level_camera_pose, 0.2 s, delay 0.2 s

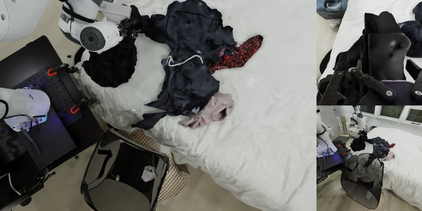R -156 861 372, 11 88 47, 98 -1 -22, 87. Camera 1136, 0 100 3, 100 0 0
R461715343511588547598499478087

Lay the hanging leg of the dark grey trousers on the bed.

R461698343511588547598499478087
